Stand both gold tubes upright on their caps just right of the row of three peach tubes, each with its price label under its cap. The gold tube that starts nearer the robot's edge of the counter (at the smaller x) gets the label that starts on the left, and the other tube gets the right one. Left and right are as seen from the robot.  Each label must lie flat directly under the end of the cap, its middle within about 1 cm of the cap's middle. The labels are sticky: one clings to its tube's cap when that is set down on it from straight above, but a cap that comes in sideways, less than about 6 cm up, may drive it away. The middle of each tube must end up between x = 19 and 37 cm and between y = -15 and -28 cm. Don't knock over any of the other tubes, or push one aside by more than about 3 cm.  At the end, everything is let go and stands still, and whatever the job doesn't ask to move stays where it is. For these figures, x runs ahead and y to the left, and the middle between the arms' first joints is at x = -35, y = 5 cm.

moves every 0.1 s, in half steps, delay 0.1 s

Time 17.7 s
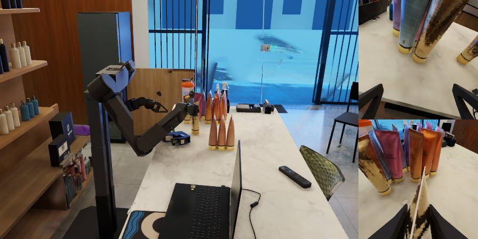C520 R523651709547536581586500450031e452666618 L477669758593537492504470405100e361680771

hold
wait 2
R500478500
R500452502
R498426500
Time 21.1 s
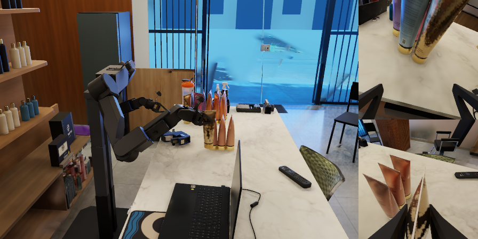C520 R538638626588537529532499405031e431658591 L477669758593537492504470405100e361680771

R580508499
R580506497
R578506500
R550502501
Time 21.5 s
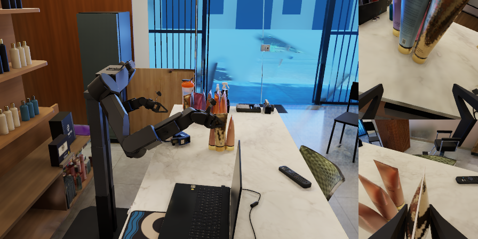C520 R553641626588538529532499405031e440655594 L477669758593537492504470405100e361680771

R541508504
R539514506
R545514505
R529516511
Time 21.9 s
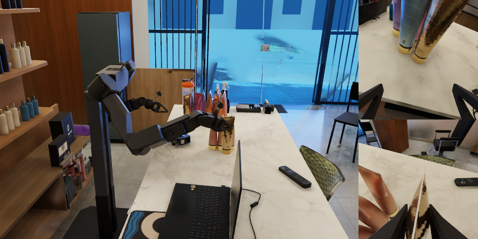C520 R560645624588538529531499405031e445653596 L477669758593537492504470405100e361680771

R515514510
R507512511
R503510512
R503514514
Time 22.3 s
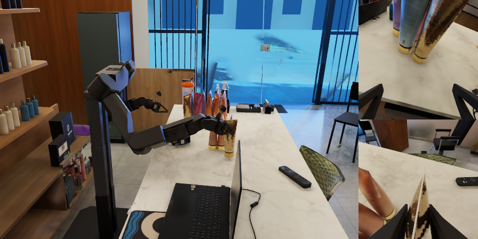C520 R563649623588538528531499405031e447652597 L477669758593537492504470405100e361680771

R504512516
R504512516
R504512516
R504506516
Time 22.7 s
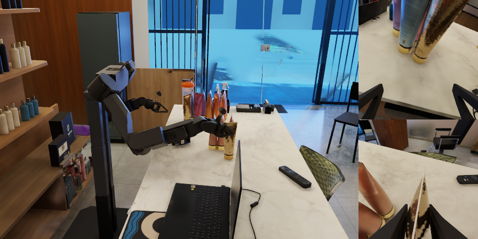C520 R563652624588538528531499405031e446653597 L477669758593537492504470405100e361680771

R504502516
R503500514
R503502514
R503502512
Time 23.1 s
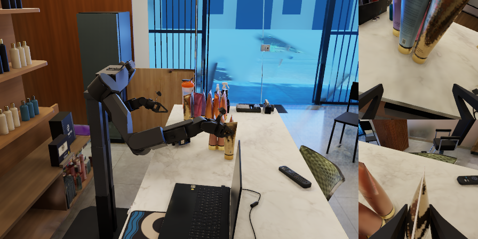C520 R563652624588537529531499405031e446653597 L477669758593537492504470405100e361680771

R501502508
hold
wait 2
R500500502502500502540
R500502502502500502540
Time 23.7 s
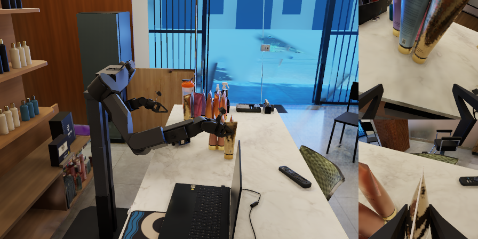C520 R563652625588537530532500405032e447654598 L477669758593537492504470405100e361680771

R500502498500500500540
R499500494500502500522
R499500492500502500507
R499498494
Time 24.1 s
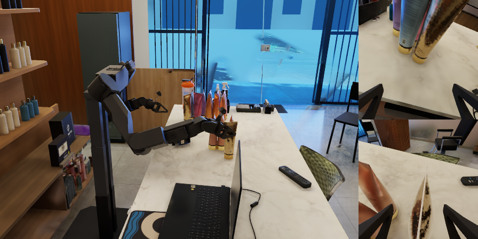C520 R563652626588537530532500405074e447654599 L477669758593537492504470405100e361680771

R499498494
R499498494
R499500494
R479494488
R456490481
R433486475
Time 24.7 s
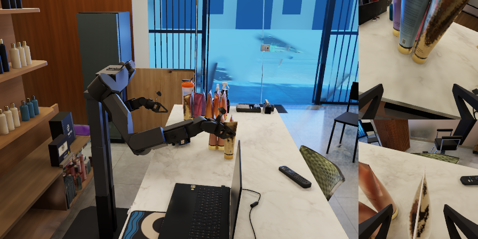C520 R562652626588537530532501405075e445655598 L477669758593537492504470405100e361680771

R427482474
R426478488
R426480500
R423484512
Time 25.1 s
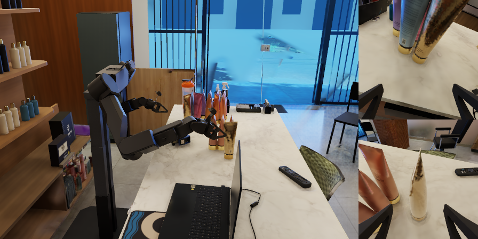C520 R547650621588537529531502405075e433658592 L477669758593537492504470405100e361680771

R421490517
R422488522
R422490526
R427488536
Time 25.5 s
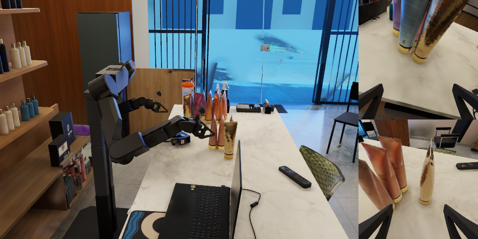C520 R535650623588538529530502405075e423662591 L477669758593537492504470405100e361680771

R430490544
R440488555498494496490
R444492560498494496490
R455492571498488496494e486526524
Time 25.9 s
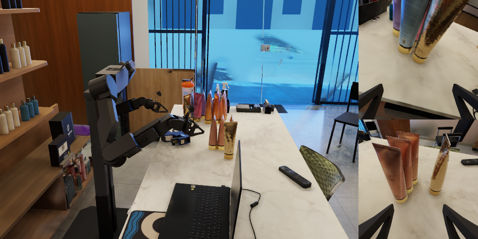C520 R523650630588538529531501405069e416666591 L477669758593537492504470405100e361680771

R459498585500482498500e495526527
R469496588504480498500
R471498584502480498500
R475502587502480500500
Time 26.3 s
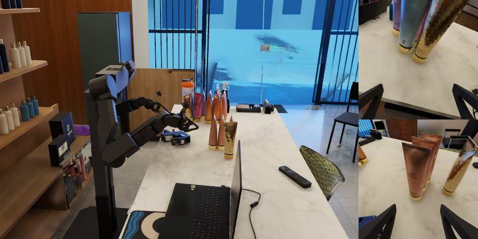C520 R517649642586537536539500408065e414669595 L477669758593537492504470405100e361680771

R474502591502480500500
R475500589500480498500
R477496587502478498500
R477494587502480498500
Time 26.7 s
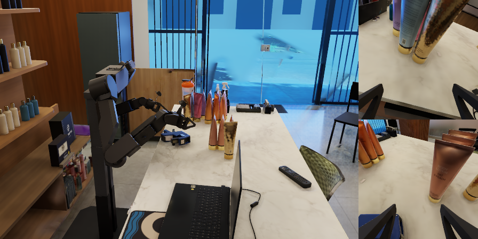C520 R513652658579538547551501414065e417672599 L477669758593537492504470405100e361680771

R479490585502480496500
R477490589502478496500
R479492585502480498500
R479490585502482496500
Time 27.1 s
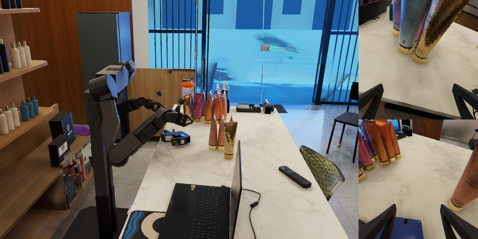C520 R510652671574538555559501420065e421674603 L477669758593537492504470405100e361680771

R475490587502480496500
R475492587502478498500
R477490583502480496500
R479492583502482496500e527516547
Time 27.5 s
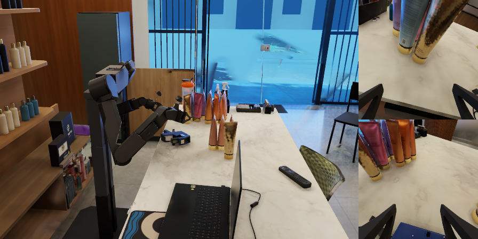C520 R506652685567538564568501427065e426676609 L477669758593537492504470405100e361680771

R477494583502480498500
R479494585502480500500
R482496578500482500500
R484500580500482500500
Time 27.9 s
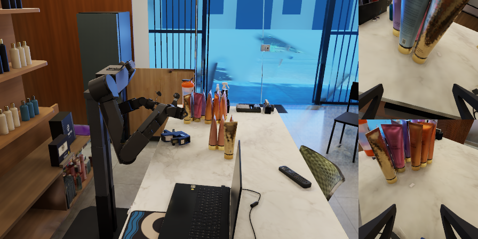C520 R502652701559537572578500437065e431679618 L477669758593537492504470405100e361680771

R483502582502480500500
R487500582502482500500
R492500579500482500500
R497498581500482498500
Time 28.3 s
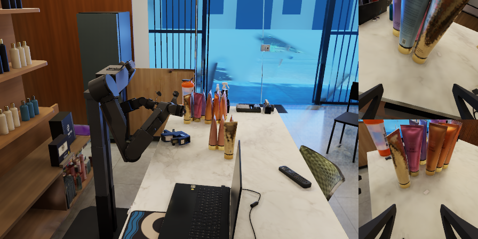C520 R499652714550537578584501445065e436679625 L477669758593537492504470405100e361680771

R503500580500482500500
R506502576500484500500
R509500565500486500500
R508500551500488502500
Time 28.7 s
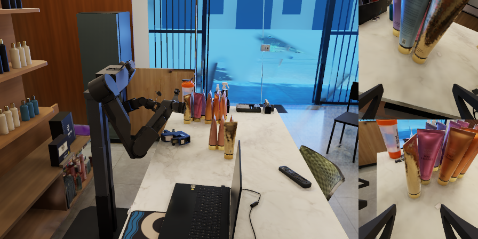C520 R500652727542537583589500455065e443678632 L477669758593537492504470405100e361680771

R505500532500492500500
R503500528
R503500530
R502496534
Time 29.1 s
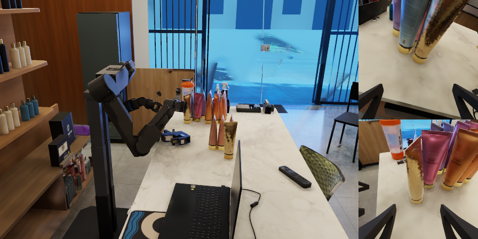C520 R502653733539537584591500458065e447676636 L477669758593537492504470405100e361680771

R503494530
R503496524
R505498524
R503496524500496500500
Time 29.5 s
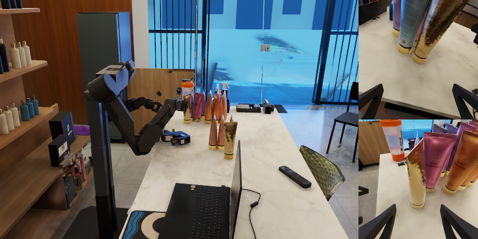C520 R503653737538537585591500459065e449676639 L477669758593537492504470405100e361680771

R503496524
R500496518
R496496515
R495496513
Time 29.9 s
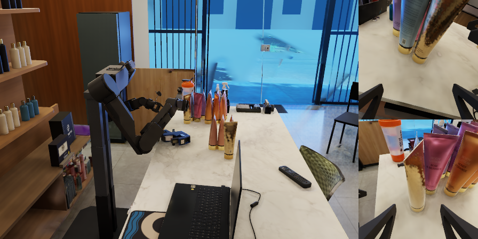C520 R504653738538537585591501459065e450675641 L477669758593537492504470405100e361680771

R495494511
R497494508
R498496504
hold
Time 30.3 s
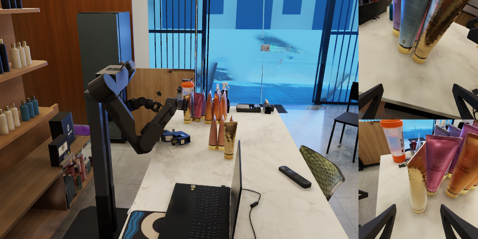C520 R503652739537537585592501460065e450675641 L477669758593537492504470405100e361680771

hold
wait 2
R510500519
R518500538
R523502550
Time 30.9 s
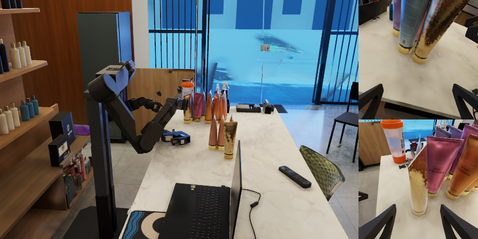C520 R504652742537536585592500460065e451674643 L477669758593537492504470405100e361680771

R521504546
R520508534e530476515
R514508519e526478497
R509508513
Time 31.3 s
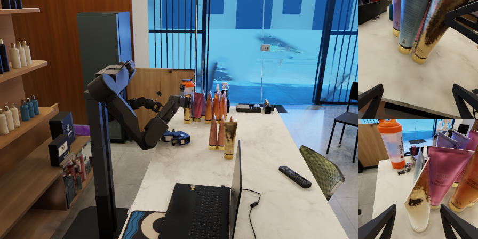C520 R508651751537536586592500460065e456671649 L477669758593537492504470405100e361680771

R513512509
R511512513
R508504517e518482502
R506500515e522478498
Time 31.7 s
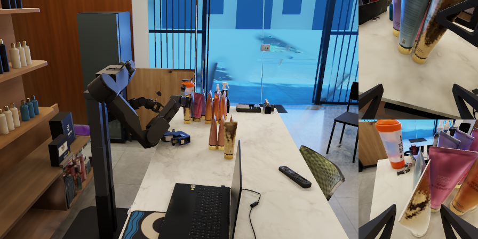C520 R509652753537536585592500460065e459669650 L477669758593537492504470405100e361680771

R507504511
R511510505
R509510505
R505504506e512488497
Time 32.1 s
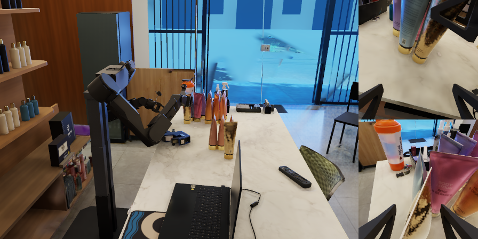C520 R510652756537537585592500460065e462666650 L477669758593537492504470405100e361680771

Re510488495
R502504496
R505508491
R505508491
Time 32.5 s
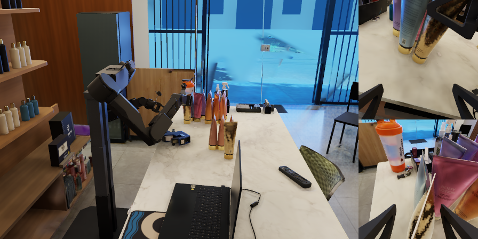C520 R510651758537536586592500461065e463665651 L477669758593537492504470405100e361680771

R505510491
R503508492
R503508492
R503506492
R503504494
R502502498
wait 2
R500502498500500500460
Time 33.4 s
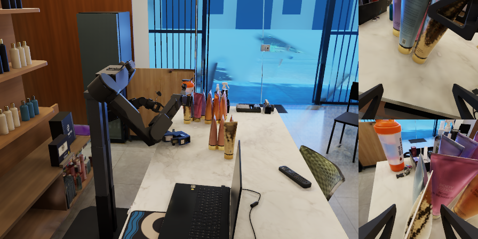C520 R511652757537537585592500460065e463665650 L477669758593537492504470405100e361680771

R500502498500500500460
R500502500500500500460
R500500500500500500467
R500500500500500500470
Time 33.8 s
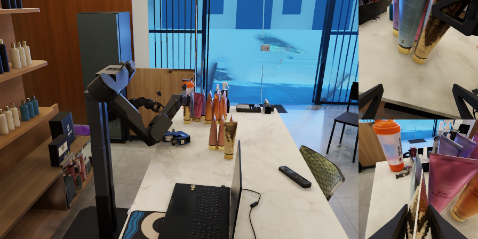C520 R511652757537536585592500460031e463665650 L477669758593537492504470405100e361680771

R500500500500500500470
R498500500500500500470
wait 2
R498478498
R498456496
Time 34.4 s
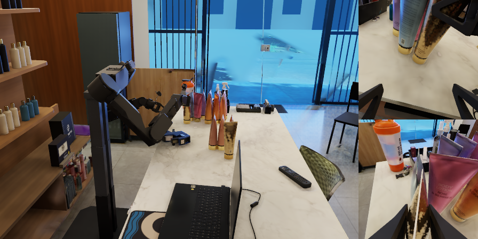C520 R511652757537537585592500460030e463664650 L477669758593537492504470405100e361680771

R496434496
R496410498
R501396492507496493490e541450490
R504394485509494491490e544442481
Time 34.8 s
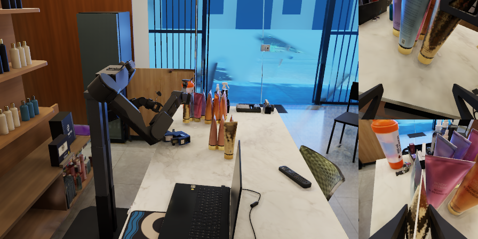C520 R511646754536541584591503459030e466662649 L477669758593537492504470405100e361680771

R518424466503490488490
R532458446501490494490
R546476441502494496490
R547480449502496498490
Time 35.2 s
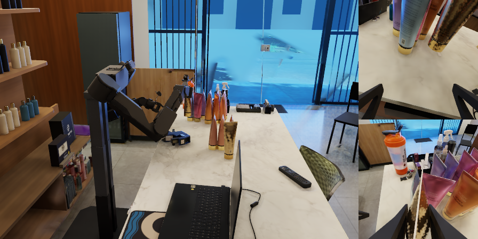C520 R513636748530538587594501467030e471654643 L477669758593537492504470405100e361680771

R536480462502496498490
R524480481
R520478484
R516478484502496496490
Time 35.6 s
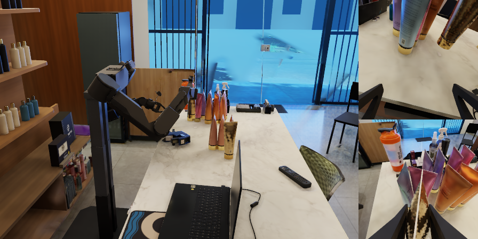C520 R518637741528539588595501469030e472651637 L477669758593537492504470405100e361680771

R518476480e512474481
R524478479
R516480484502498498490
R511484491
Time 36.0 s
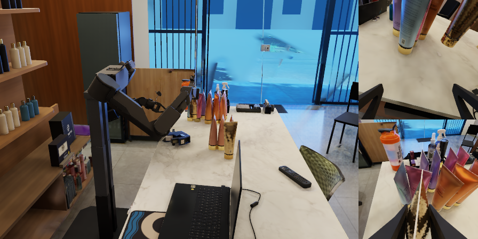C520 R520636738526539589596501472030e472649634 L477669758593537492504470405100e361680771

R515482488
R515480486502498496490
R511478491
R512476497
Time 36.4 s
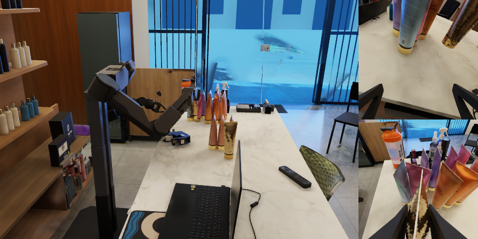C520 R521636736523539589597501474030e473648632 L477669758593537492504470405100e361680771

R506476499
R504476500
R504476500
R504476500
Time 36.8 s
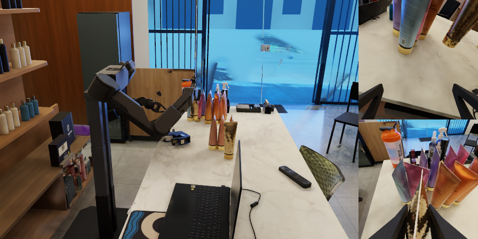C520 R522636736524539589597501474030e473647632 L477669758593537492504470405100e361680771

R504480500
R500490502
hold
hold
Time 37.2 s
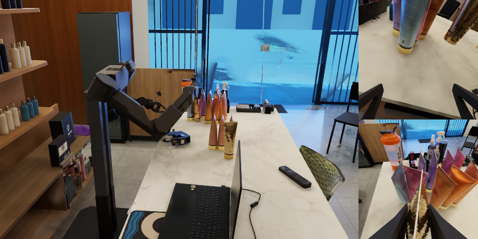C520 R523634736524538589596500474030e473646632 L477669758593537492504470405100e361680771

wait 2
R504520504
R510542503
R512566501
R506574499496502504490
R498568500496502504490
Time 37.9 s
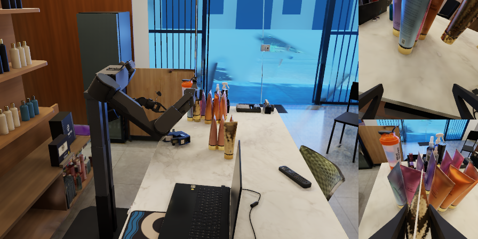C520 R525637736525535590596499474030e473648632 L477669758593537492504470405100e361680771

R496546498
R498538496
R502534496
R502538496
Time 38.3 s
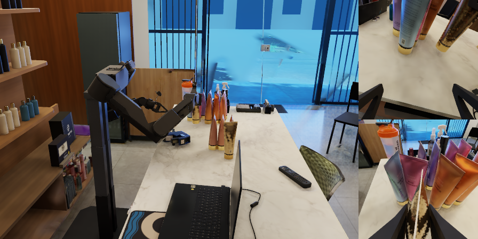C520 R524644737525535590597499474030e471651633 L477669758593537492504470405100e361680771

R499540494
R499538494
R499536494
R499536494
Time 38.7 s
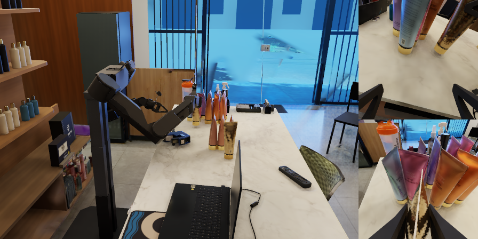C520 R524647737525535590597499474030e470652632 L477669758593537492504470405100e361680771

R499534494
R499528494
R499522494
R498520496
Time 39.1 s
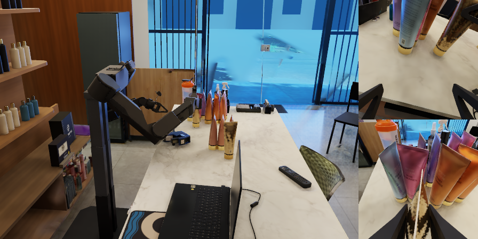C520 R524650737525536590596500474030e470653632 L477669758593537492504470405100e361680771

R498520496
R498518496
R500514496
R500508498
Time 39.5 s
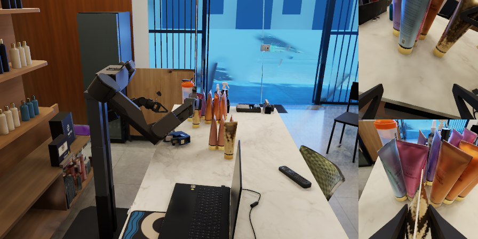C520 R524651736525537590596500473030e469653632 L477669758593537492504470405100e361680771

R500506498
R500504498
R500506498
R500504498
R500504498
R500504498
R500504498
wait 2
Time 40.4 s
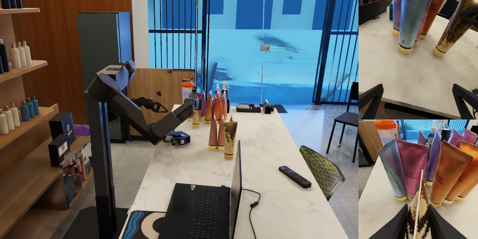C520 R524651736525536590596500474030e469653632 L477669758593537492504470405100e361680771

R500478498
R500454498
R500428498
R500402500504498496490
R500390482507504491490
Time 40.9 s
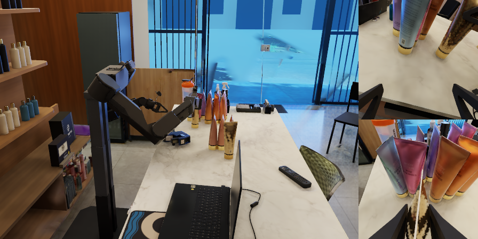C520 R524649735524541588596503472030e470652631 L477669758593537492504470405100e361680771

R496398464507510489490
R490432445505512491490
R487454435505514493490
R485466433506514495490
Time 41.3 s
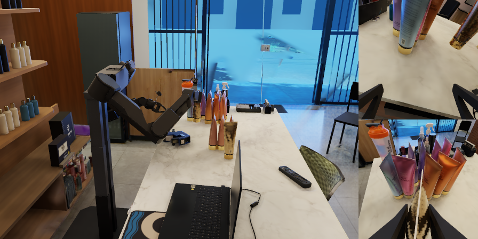C520 R525637725534540585593501463030e469650625 L477669758593537492504470405100e361680771

R483476433506514495490
R487472435505516493490e464524466
R487468435505516493490e464522468
R487468435505516493490
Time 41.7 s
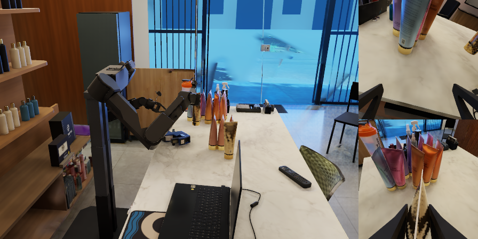C520 R524637710544540580587502451030e462654616 L477669758593537492504470405100e361680771

R487472433503516494490
R491470431503516494490
R489470433503516492490
R489472433503516494490
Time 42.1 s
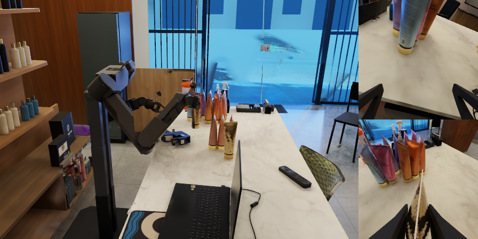C520 R524637696555540573580501440030e454656608 L477669758593537492504470405100e361680771

R489474431503516494490
R491474433503516494490
R491474433503518494490e461510474
R491476433503518494490e461510476
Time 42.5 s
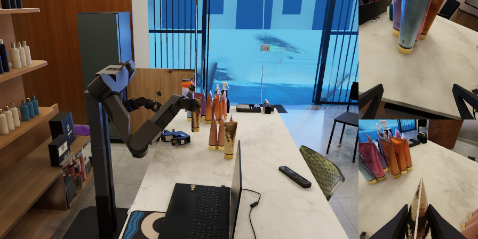C520 R523637680564541565571501429030e445657600 L477669758593537492504470405100e361680771

R489474435505516493490
R491474431501516494490
R492474428501518492490
R493474430503518492490
